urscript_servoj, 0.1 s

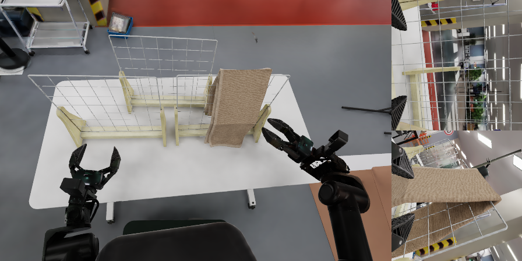R joints 7 -39 -11 -90 -55 9 61, 472 -302 242, 62 78 9, 75 -56 -34, 56. L joints 28 0 11 -114 2 -6 -14, 443 270 150, 99 -8 -6, -8 -100 -5, 95. Camera 135 -5 866, 44 -8 -89, -3 -100 7
servoj([0.1283, -0.6813, -0.1975, -1.5637, -0.9680, 0.1637, 1.0648]) # right
rq_move(103) # right
servoj([0.4874, -0.0015, 0.1907, -1.9935, 0.0377, -0.1093, -0.2498]) # left
rq_move(0) # left

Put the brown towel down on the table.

servoj([-0.0675, -0.7251, -0.1087, -1.3766, -0.9743, 0.2123, 1.2384]) # right
rq_move(104) # right
